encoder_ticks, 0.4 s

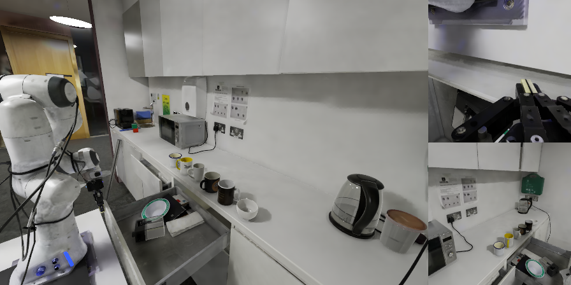R joints 28 -1 32 -162 -22 129 80, 161 157 -76, 0 -58 -82, 1 82 -58, 1. Camera 74 -788 571, 64 70 -31, 74 -67 4
2368,2033,2407,200,1794,3512,2953,1

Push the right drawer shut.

2333,2078,2371,253,1736,3499,2931,2
